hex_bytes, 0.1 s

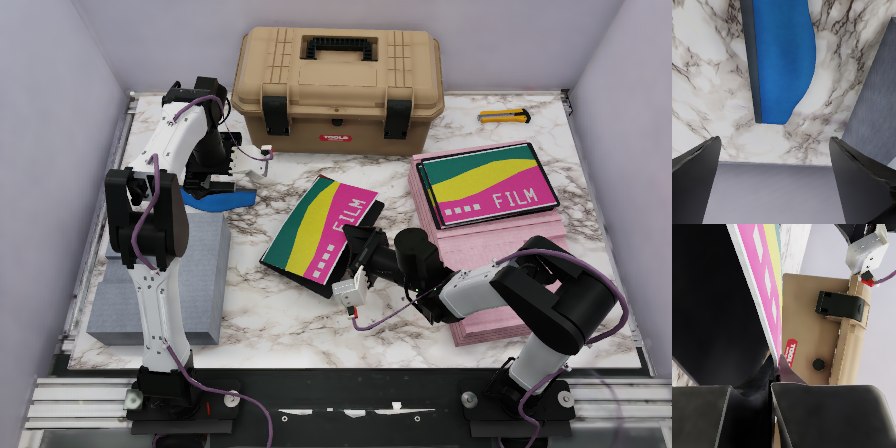R 23 854 456, -83 29 48, -25 -96 15, 2. L -283 869 599, 0 100 6, -2 6 -100, 85. Camera 960, 0 87 49, 100 0 0

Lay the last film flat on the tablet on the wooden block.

800800800800800800FFF8018078548117FB801000
